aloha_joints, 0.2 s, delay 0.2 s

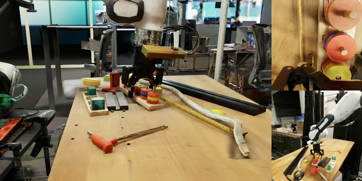R joints 16 22 -11 -113 6 127 -120, 579 62 18, -10 -1 -100, -85 -52 9, 67. Camera 600 -754 265, -4 96 -27, 100 5 0
[0.282, 0.384, -0.191, -1.971, 0.099, 2.225, -2.089, 0.84]

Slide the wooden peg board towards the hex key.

[0.282, 0.384, -0.191, -1.970, 0.097, 2.221, -2.088, 0.79]
